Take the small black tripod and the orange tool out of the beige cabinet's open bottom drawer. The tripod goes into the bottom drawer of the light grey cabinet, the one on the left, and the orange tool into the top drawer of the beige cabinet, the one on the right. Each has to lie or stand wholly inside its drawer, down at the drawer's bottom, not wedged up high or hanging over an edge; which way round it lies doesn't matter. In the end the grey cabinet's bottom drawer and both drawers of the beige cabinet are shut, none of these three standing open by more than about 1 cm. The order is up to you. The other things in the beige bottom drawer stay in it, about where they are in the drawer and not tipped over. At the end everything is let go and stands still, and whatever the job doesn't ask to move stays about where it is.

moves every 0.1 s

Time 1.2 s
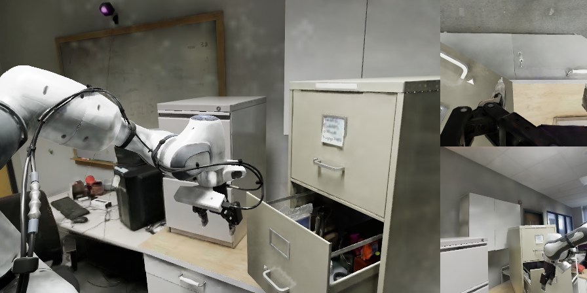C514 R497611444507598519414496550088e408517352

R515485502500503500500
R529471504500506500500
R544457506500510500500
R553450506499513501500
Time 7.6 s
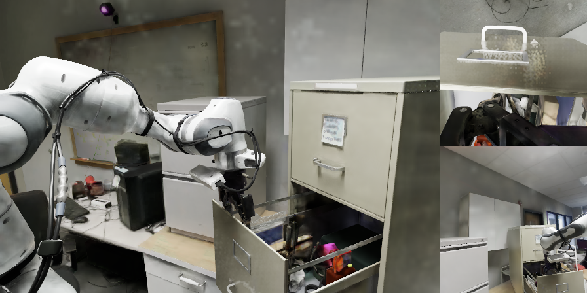C514 R509603434507600499454505589088e413516359

R436496470499497504500
R445496475499497504500
R442496473499497504500
R440496472499497504500
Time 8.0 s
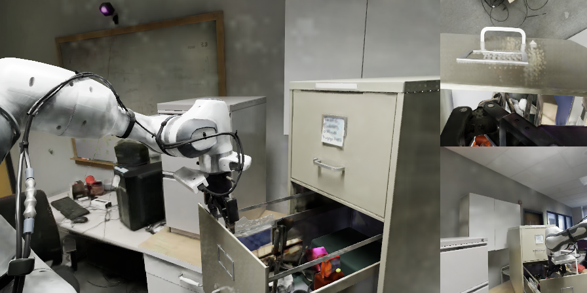C514 R498603428505600499453504588088e406517350

R437496471499497504500
R447496475499497503500
R445496474499497503500
R443495473499497503500
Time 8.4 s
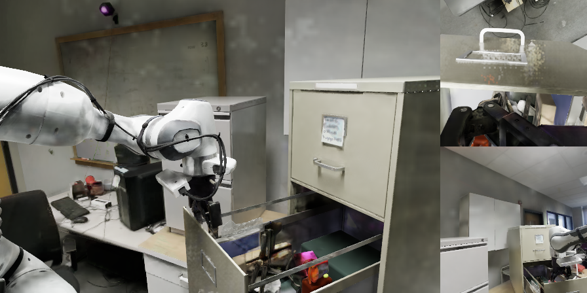C514 R488603423504600499453503588088e399520341

R439496471499497503500
R448496476499497502500
R446496475500497502500
R444496474500497502500
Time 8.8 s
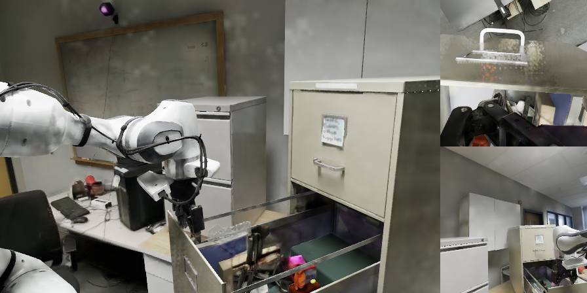C514 R477603418503600498452503588088e392524333

R453496478500498502500
R455496479500498503500
R457497480500498503500
R459497483500499503500
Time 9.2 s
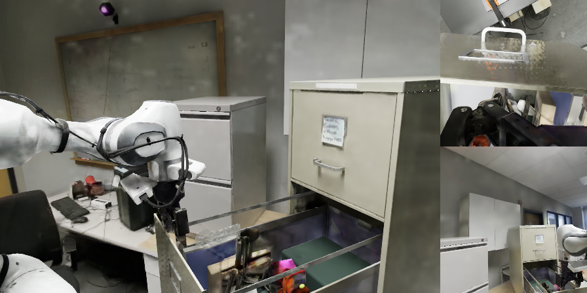C514 R469602414504600498451503587088e386529326

R461498484500499503500
R464498486500499504500
R466498487500498504500
R476499492499497505500
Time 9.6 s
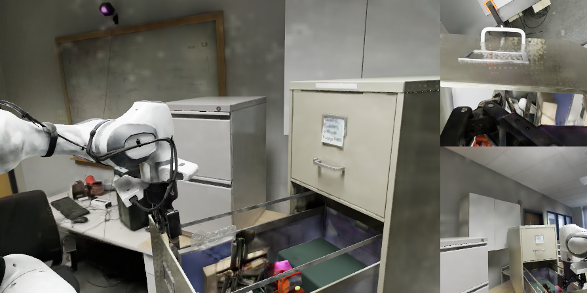C514 R466602412505600499454503588088e383532323

R483499496499496505500
R485499497499496505500
R490499500499496505500
R494499502499496505500
R497499503499496505500
R500499504499496505500
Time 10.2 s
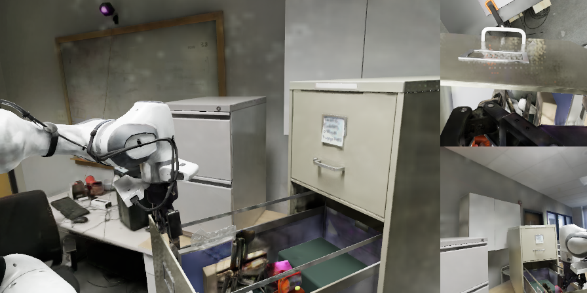C514 R466602413504600499452503588088e383532324

R502498506499497505500
R505497507500498504500
R507495508501498504500
R508493509501498503500
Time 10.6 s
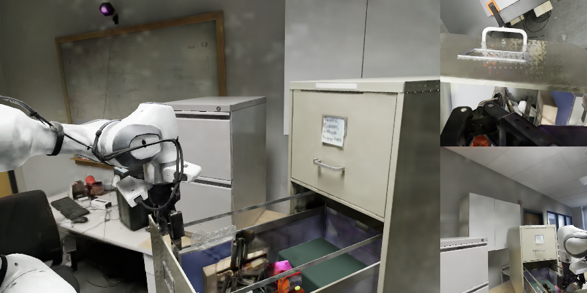C514 R467603413503600497451504587088e385530326

R507493508502499503500
R505493508502499502500
R504494507502499502500
R503494507502499502500
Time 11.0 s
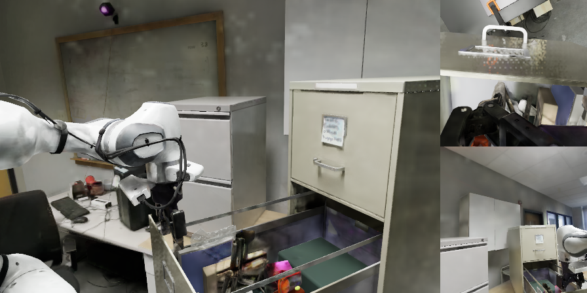C514 R468603413502600497451504587088e386529327

R503494507502499502500
R503494507502499502500
R502495506502499502500
R502497503
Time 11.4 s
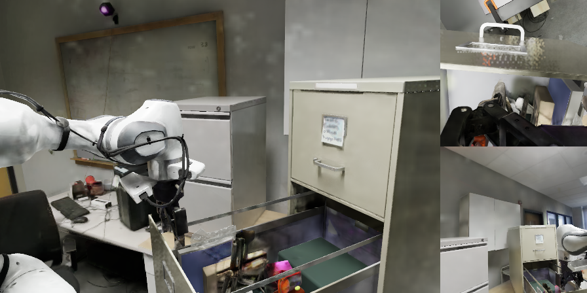C514 R469602415501600498450502587088e386529328

R501499501
hold
hold
hold
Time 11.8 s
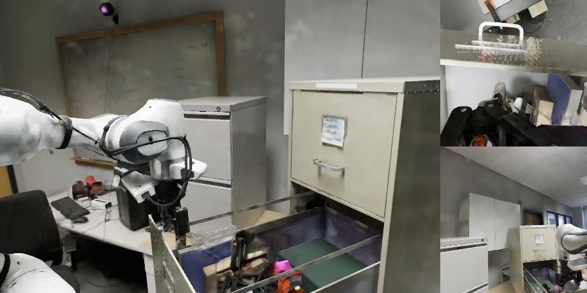C514 R469602415500600499450501587088e386528329

hold
R502491503500496499500
R504482506501492498500
R507477519502488497500
R508475530502485496500
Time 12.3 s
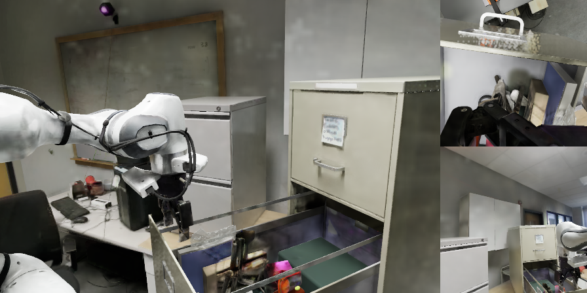C514 R471597417503600501444501583088e387528329

R506480534502486497500
R506487542501486497500
R508493547502487497500
R508496552502487497500
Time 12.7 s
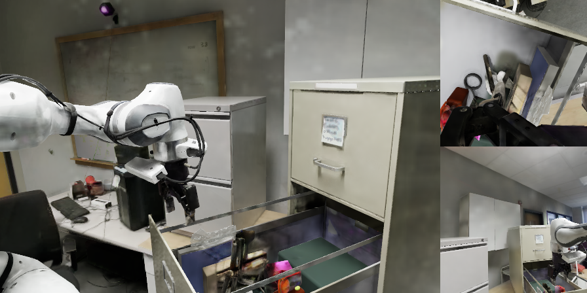C514 R473592428506600504433501574088e392525332

R507498541501490498500
R506500542501491497500
R505500545501490497500
R504501551501489496500
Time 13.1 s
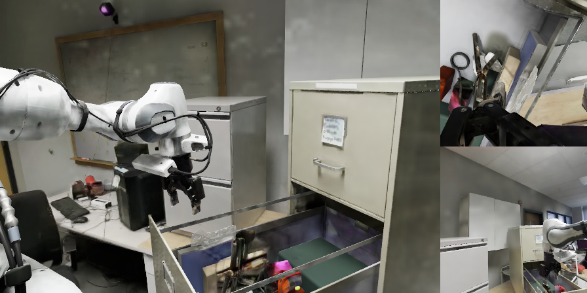C514 R475592440509599506426502567088e398521339

R503501541501491497500
R503503543501492497500
R503504545501492496500
R502504550501491496500
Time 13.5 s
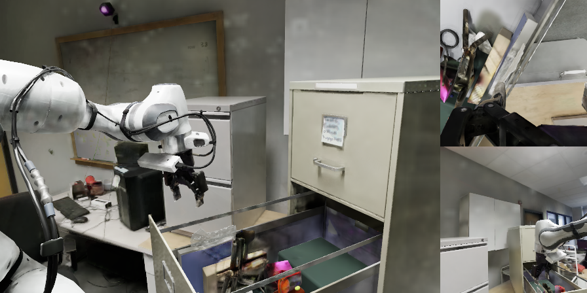C514 R476593452511599508421504561088e402518346

R501503541501492496500
R501505542501492496500
R502506544501492495500
R502507549501491494500
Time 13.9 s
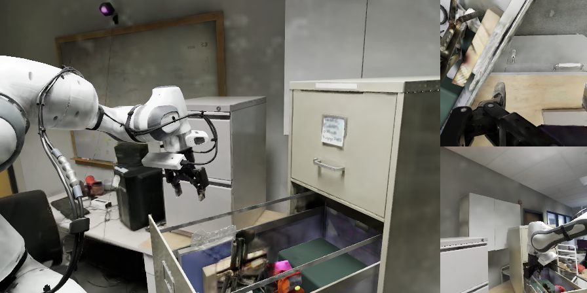C514 R476594464514598510416506554088e406517353

R502506540500493495500
R502507541500492494500
R503508543500492493500
R503509548500491492500
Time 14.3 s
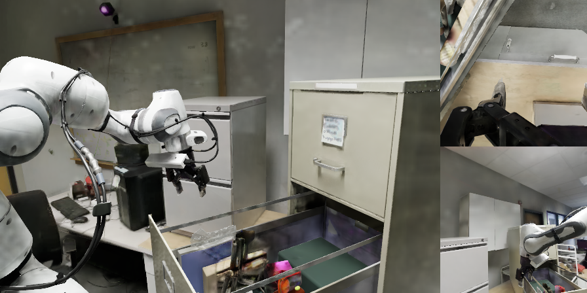C514 R475597475516598513413508549088e410516361

R503507538499493493500
R503508540499493492500
R503508543500493491500
R502509548501492489500
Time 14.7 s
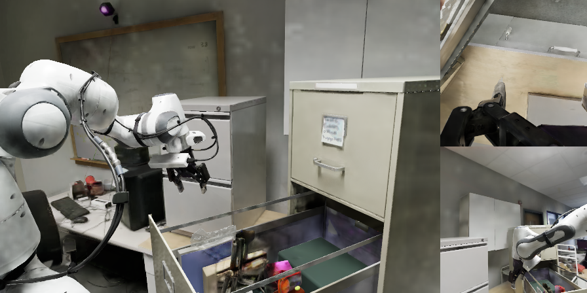C514 R476599487521597514410513542088e413516369

R500507539500494491500
R499509541500494491500
R499508543501494490500
R498509549502494489500
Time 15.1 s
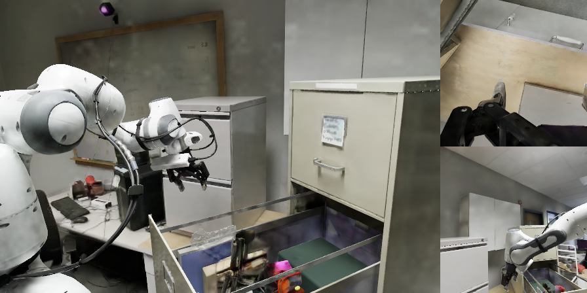C514 R475602498526595516408519535088e416517377

R497507540501496490500
R496508542502496490500
R495508544502495488500
R494509549503494487500
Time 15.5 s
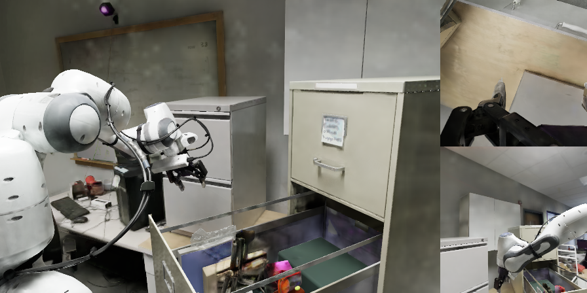C514 R474605509533592519408527530088e418519385

R494508540502495489500
R492508542503495489500
R492507544503494487500
R489507549504494485500
